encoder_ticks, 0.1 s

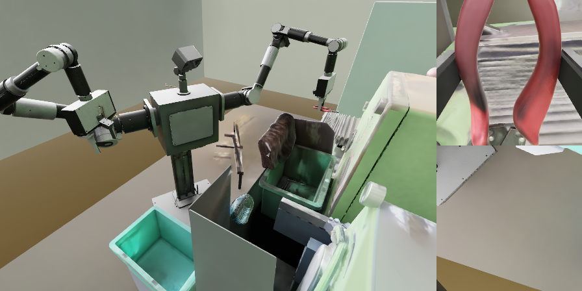R joints 53 38 -1 -105 136 114 16, 310 -382 519, 1 6 -100, 75 -66 -3, 82. L joints -113 53 119 -104 43 -80 -11, 380 633 468, 6 2 -100, -41 91 -1, 47. Torso joints 528. Base. Head 24 39. Camera 1040 -322 930, -73 39 -56, 47 88 0
2646,2476,2034,849,3601,3349,2231,82,767,2650,3397,862,2535,1139,1920,47,528,0,0,2048,2321,2491

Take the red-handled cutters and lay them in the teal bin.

2629,2534,2053,873,3606,3309,2211,82,795,2696,3314,880,2477,1095,1899,2,528,0,0,2048,2319,2490
